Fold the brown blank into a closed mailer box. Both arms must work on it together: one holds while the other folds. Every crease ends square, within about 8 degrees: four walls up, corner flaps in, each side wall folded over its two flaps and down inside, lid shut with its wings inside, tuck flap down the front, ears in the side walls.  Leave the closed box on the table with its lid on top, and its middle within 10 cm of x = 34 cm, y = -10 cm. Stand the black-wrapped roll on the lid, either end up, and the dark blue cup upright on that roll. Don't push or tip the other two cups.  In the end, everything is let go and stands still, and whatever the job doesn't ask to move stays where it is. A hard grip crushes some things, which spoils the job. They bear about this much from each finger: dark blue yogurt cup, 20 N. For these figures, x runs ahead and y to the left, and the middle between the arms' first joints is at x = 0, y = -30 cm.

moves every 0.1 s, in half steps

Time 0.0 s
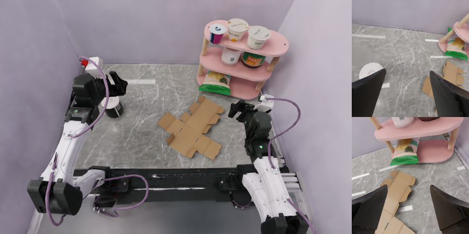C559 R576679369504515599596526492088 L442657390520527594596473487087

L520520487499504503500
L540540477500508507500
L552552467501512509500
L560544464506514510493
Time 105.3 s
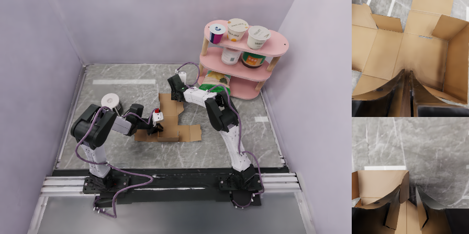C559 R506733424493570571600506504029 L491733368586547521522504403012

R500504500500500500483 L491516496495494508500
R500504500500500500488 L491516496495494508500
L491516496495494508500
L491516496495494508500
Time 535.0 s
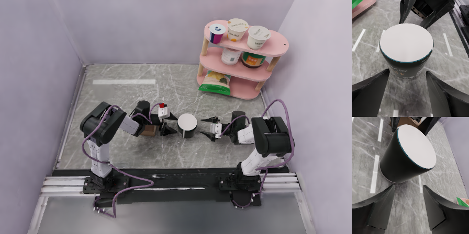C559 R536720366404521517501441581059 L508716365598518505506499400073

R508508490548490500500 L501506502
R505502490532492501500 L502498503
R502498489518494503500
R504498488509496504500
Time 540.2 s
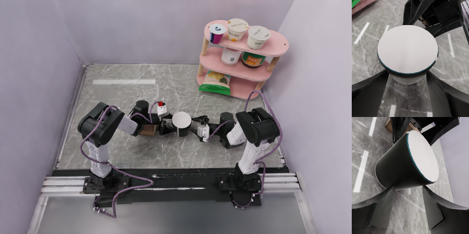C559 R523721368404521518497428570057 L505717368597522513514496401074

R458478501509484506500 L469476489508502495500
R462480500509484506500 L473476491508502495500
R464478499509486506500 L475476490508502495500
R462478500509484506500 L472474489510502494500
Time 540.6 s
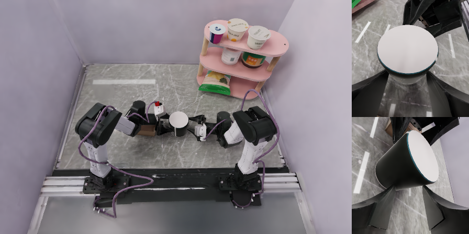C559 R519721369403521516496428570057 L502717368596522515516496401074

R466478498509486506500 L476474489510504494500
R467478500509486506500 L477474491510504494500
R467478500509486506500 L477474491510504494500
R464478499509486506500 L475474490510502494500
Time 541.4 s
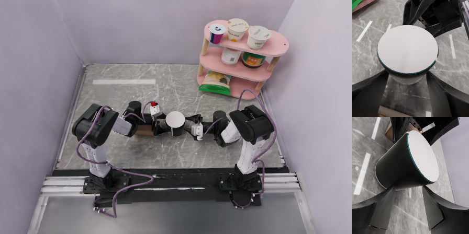C559 R516721370403520514495429570057 L498717368596522516518495402074

R482478497509488506500 L492474488510506494500
R482478497509488506500 L492474488510506494500
R482478497509488506500 L492474488510506494500
R482478497509488506500 L492474488510506494500
R482478497510488505500 L492474488510506494500
R482478497510488505500 L492474488510506494500
R482478497509488506500 L492474488510506494500
R482478497509488506500 L492474488510506494500
R482478497510488505500 L492474488510506494500
R482478497510488505500 L492474488510506494500
R482478497509488506500 L492474488510506494500
R482478497509488506500 L492474488510506494500
R482478497509488506500 L492474488510506494500
R482478497510488505500 L491474489510506494500
R482478497509488506500 L492474488510506494500
R482478497510488505500 L492474488510506494500
R482478497509488506500 L492474488510506494500
R482478497509488506500 L492474488510506494500
R482478497510488505500 L492474488510506494500
R482478497510488505500 L492474488510504494500
R482478497509488506500 L492474488510506494500
R482478497509488506500 L492474488510506494500
R482478497509488506500 L492474488510506494500
R482478497510488505500 L492474488510506494500
R482478497510488505500 L492474488510504494500
R483478499509488506500 L494476490510506494500
R486480500508490505500 L497476492510506494500
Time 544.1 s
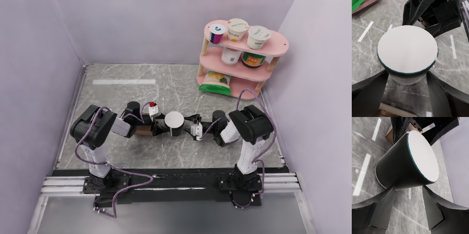C559 R514720369403519512494428569057 L497716368596521518519496402074

R491484501508492505500 L502482496508506495500
R493490497507494503500 L505488492505506497500
R495492496504494502500 L506490491505508497500
R497492495504494502500 L508492490503508498500
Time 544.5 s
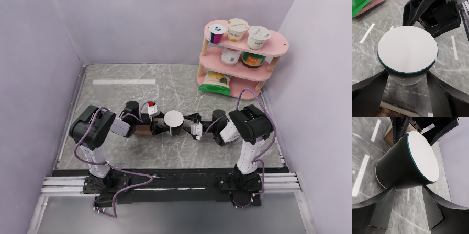C559 R514720370402519512494427568057 L496715368596520518519498402074

R497492495504496502500 L508492490503508498500
R497494495 L508492490503506498500
R495488496503494501500 L506486491503506498500
R492482495503494501500 L504482491503506498500
R491478496503494501500 L501476490503506498500
R488474496 L499474491503506498500
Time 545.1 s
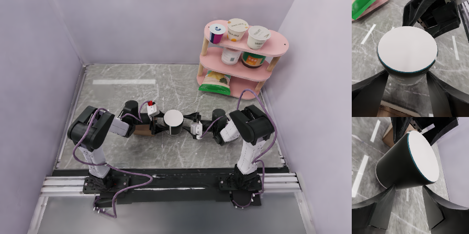C559 R513718370402518511494426567057 L496713369596519519519499402074

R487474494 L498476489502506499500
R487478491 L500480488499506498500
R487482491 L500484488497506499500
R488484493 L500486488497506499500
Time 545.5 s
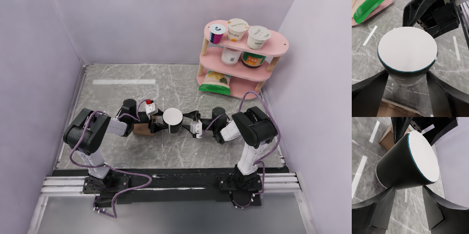C559 R512715371402518511494425566057 L494709368597518519519500402075

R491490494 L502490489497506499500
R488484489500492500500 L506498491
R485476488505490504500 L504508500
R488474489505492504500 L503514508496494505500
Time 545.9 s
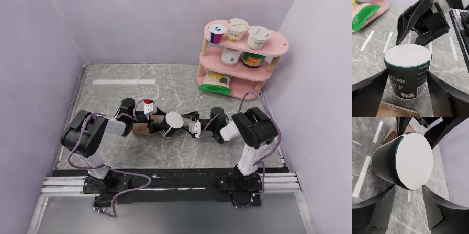C559 R511716369402519507491428569057 L495706366598514514514503401075

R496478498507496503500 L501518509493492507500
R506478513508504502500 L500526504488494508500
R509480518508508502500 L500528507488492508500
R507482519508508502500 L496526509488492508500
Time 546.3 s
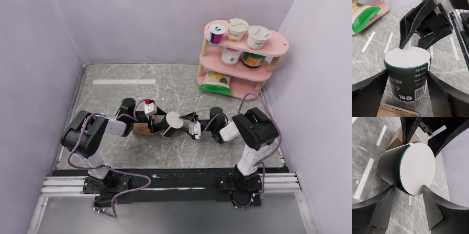C559 R510715367402519505489428569057 L495705366598515514514503401074

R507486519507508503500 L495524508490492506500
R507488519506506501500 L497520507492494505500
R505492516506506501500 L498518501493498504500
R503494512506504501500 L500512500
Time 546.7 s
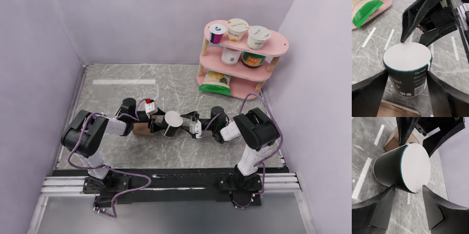C559 R511714368402518506491427568057 L495707368597518517518500402074

R501496509 L501508497
R500498507 L501504494
R499498506 L500500493
R500498504 L500498493
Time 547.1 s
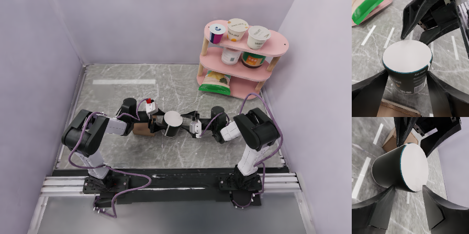C559 R511714369402518507492426567057 L495709368597519518518500402074

R499498503 L502498492
L502496492
L502496492
L500498493
L500498493
L500498493
L502498492
L502498492
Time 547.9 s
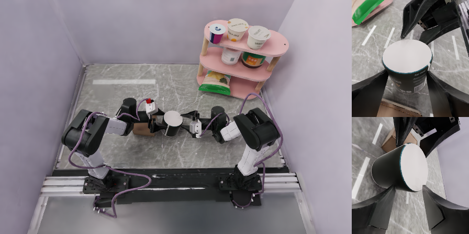C559 R511713369402518507492426567057 L495709368597519518518500402074

L502498492
L497498492
L493498493
R504502502 L487500491
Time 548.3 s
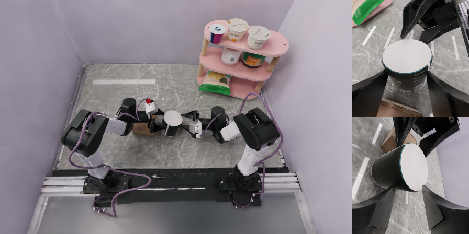C559 R511713369402517508492426566057 L495709368597519518518500402075

R508504502 L485500491
R517504501 L482502490
R524508501 L482504490
R531510499489500498510 L477508491
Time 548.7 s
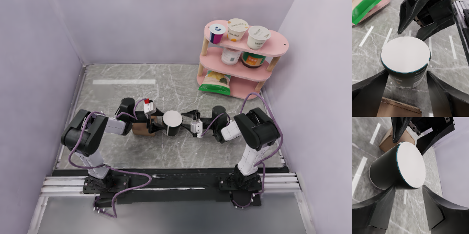C559 R512712370402516509493424564058 L493709367597518514515498401074

R531512497480500499510 L471510495
R520518490463498498510 L473516503507490500507
R510526482444496498500 L475520513514482500507
R503538475427494497500 L482526521522474500509
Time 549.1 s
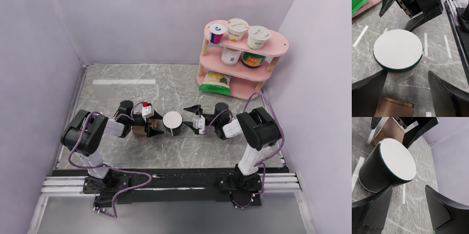C559 R514709375402514510496425566069 L491711363598517511512497401081

R503546467417496496500 L485532529526470500500
R502550466412496497505 L487526532520470501500
R502556463407496495505 L490512533515474502500
R503560460404496495505 L490494537514476500500
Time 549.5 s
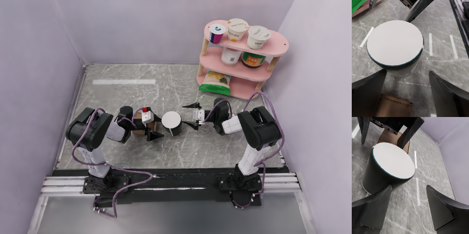C559 R512708376401513506497441581073 L491716362597517515515501401084

R505566459400494495500 L490490537513478501500
R505570456399494494500 L490490537513478501500
R504570455397494495500 L490490537513478501500
R503568453398496492505 L490490533512480500500
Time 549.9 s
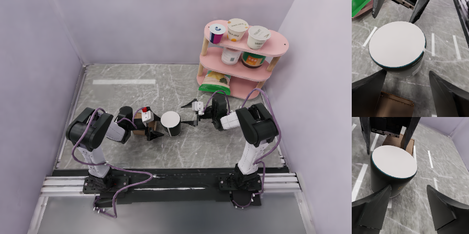C559 R511710377401512501496465594075 L490716363597517519519503402084

R504566455399496494505 L492492529510484501500
R505562456399496494506 L493492523507488500500
R505560456399496494500 L495494518506492501500
R505556456400496493500 L496496512503494501500
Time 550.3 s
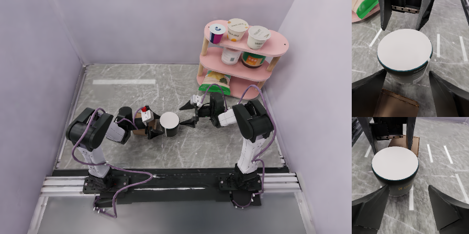C559 R509713377401511496495493600081 L490715366596516524523506403084

R505554456400496493500 L497498507
R507552455400496493500 L498500504
R508554457399496494500
R510548456415498493500
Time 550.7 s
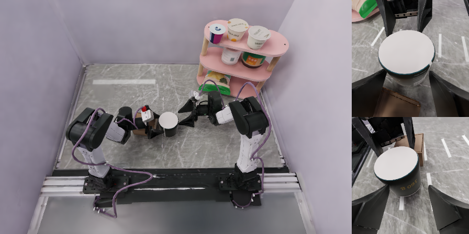C559 R508715377401508492494521598081 L490716367595516526525507403084

R511542457434498493500
R513534461450498492500
R514532463460498493500
R514534463462498493500
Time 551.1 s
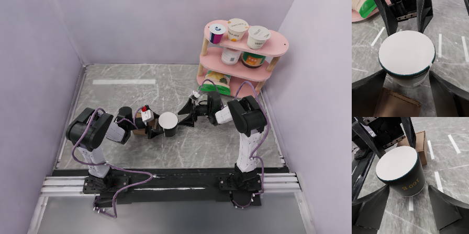C559 R508716376401507492494530595081 L490716367595516526525507403084

R514534463464496492500
R513534465467496493500
R513534468470498493500
R512532474474500493500
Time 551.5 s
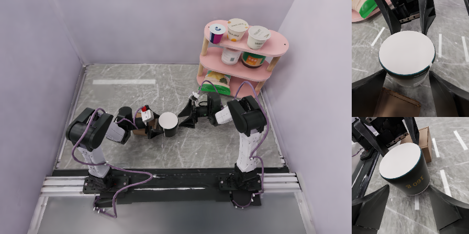C559 R509718373401507489493539592081 L490715367595516526525507403084

R510524482480500494500
R506512491490500495500
hold
hold
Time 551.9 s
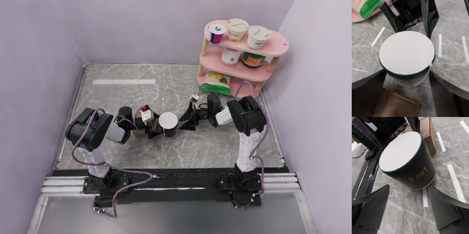C559 R510721371401509489495548587081 L490715367595516526525507403084

R498494504506500501500
R497490507508500502500
R497490507508500502500
R497490507508500502500
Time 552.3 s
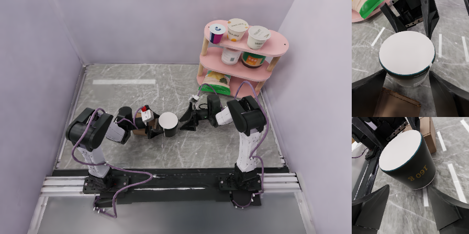C559 R510721370401510488495548587081 L490715367595516526525507403084

R497490507507500503500
R497490507507500503500
R497490507
R498494504
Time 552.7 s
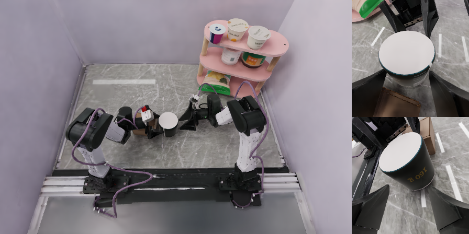C559 R510721371401509489494545589081 L490715367595516526525507403084

R498496501
hold
hold
hold
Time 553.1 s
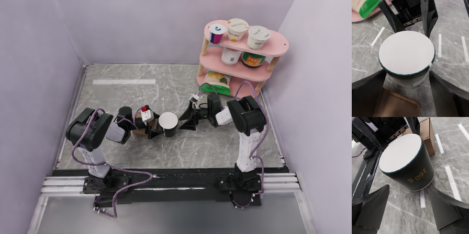C559 R510720371401509489494545589081 L490715367595516526525507403084

hold
R486498497499500498505 L501500502
R473498496500500500506
R463498495500500500505 L502500503
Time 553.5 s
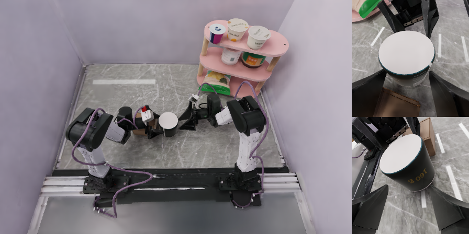C559 R509720371401508489494546589086 L490715367595516526525506403084

R454498494 L505500504
R466504491 L509500499506500501500
R484508489 L513500491510500501500
R500512486498502497500 L518502484519500504500
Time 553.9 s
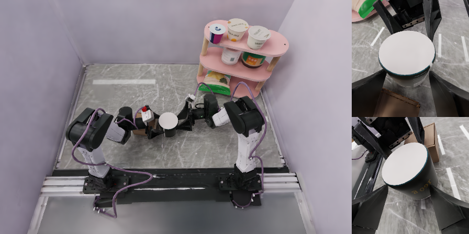C559 R504718370401508488492544589086 L490716366595516526525507403084

R507514477 L519504478525500505500
R511514472 L519504474533502507500
R512512471498500497500 L518504472538504507500
R511512476 L515502479532504506500
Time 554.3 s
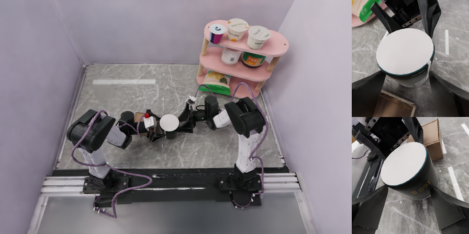C559 R506718367401508487492546589087 L492717363594517528525520405085

R510512479 L514502484532504506500
R510510482501500497500 L515500486532504506500
R511510481 L514502484535504506500
R508510483 L515502486534504505500
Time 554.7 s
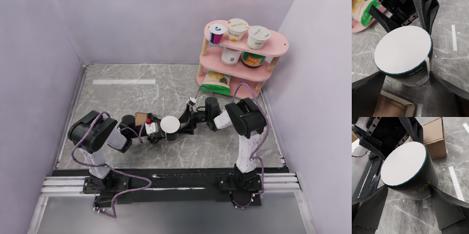C559 R506718364401508486491545589087 L493719360594517529523531408085

R503510486 L516502488534504505500
R501510490 L516500492525504503500
R497510492 L518498495520504501500
R500510496 L518496495516506499500
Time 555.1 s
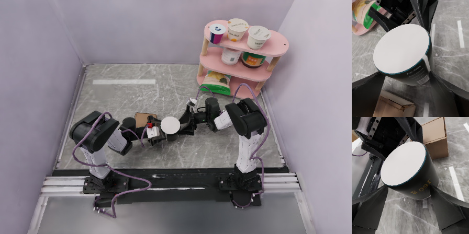C559 R507719364401508485490545589087 L493720359593518531523538410085

R500508496 L517494496513506499500
R500508496 L517494496513506499500
R500508496 L516494495513506499500
R498508497 L516494495513506499500
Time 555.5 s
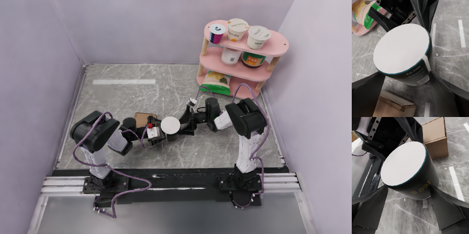C559 R507719364401508485490545589087 L493720360593517531523538411085

R498508497 L516494495511506498500
R498508497 L516492495511506498500
R498506497 L514492496508506497500
R498506497 L511492495508506497500
